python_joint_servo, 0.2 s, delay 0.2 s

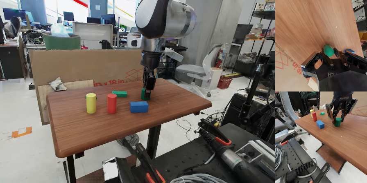R joints -13 29 10 -123 -11 152 -58, 571 -17 28, 1 0 -100, -90 44 -1, 44. Camera 116 310 274, 78 -49 -40, -50 -86 9
arm.servo_j([-0.222, 0.500, 0.176, -2.142, -0.190, 2.647, -1.014])
arm.gripper.move(0.044)

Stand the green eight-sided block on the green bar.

arm.servo_j([-0.227, 0.475, 0.189, -2.132, -0.175, 2.604, -1.016])
arm.gripper.move(0.000)
